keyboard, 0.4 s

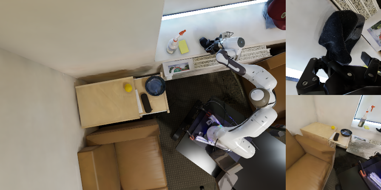R 549 1497 527, -34 90 26, -64 -2 -77, 89. Camera 1579, -2 100 6, 100 2 0

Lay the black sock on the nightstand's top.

> a3 f9 w3
